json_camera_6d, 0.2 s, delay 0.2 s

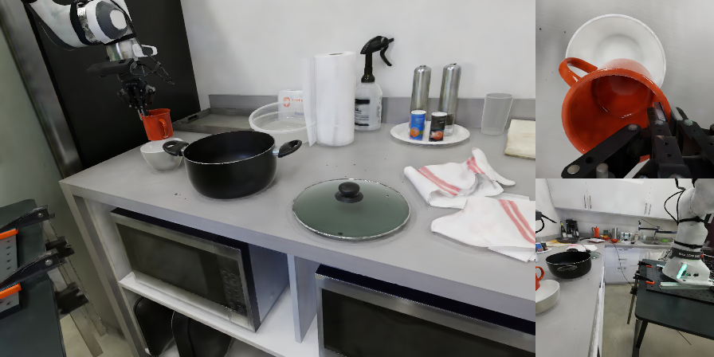R -384 -194 1004, 14 89 43, -96 1 29, 7. Camera 385, -10 -90 -43
{"arm": {"position": [-0.384, -0.194, 1.004], "rotation": [-0.251, 0.448, -0.858, -0.958, 0.013, 0.287], "gripper": 0.007}}

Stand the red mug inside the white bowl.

{"arm": {"position": [-0.387, -0.192, 0.991], "rotation": [-0.276, 0.446, -0.851, -0.950, 0.009, 0.313], "gripper": 0.000}}
